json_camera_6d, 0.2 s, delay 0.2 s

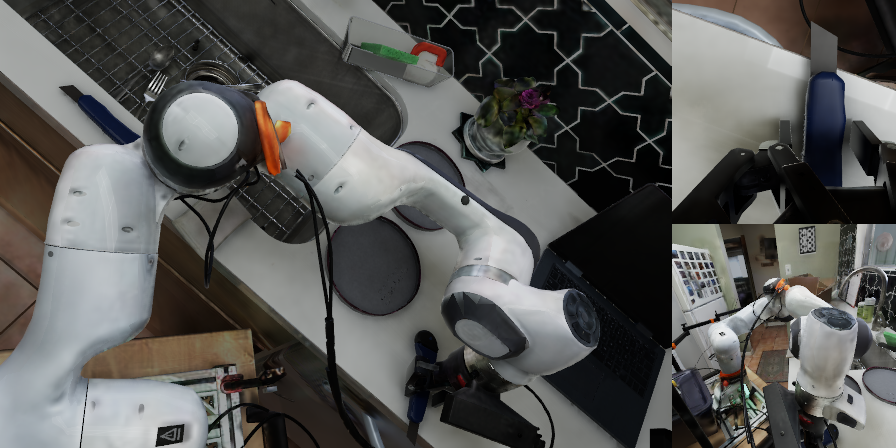R 142 276 928, -42 49 76, -88 -40 -23, 48. Camera 856, 38 -32 -87
{"arm": {"position": [0.142, 0.276, 0.928], "rotation": [-0.192, 0.770, -0.608, -0.885, -0.404, -0.232], "gripper": 0.048}}

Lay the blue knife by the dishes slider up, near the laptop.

{"arm": {"position": [0.134, 0.294, 0.920], "rotation": [-0.188, 0.774, -0.604, -0.882, -0.403, -0.242], "gripper": 0.048}}
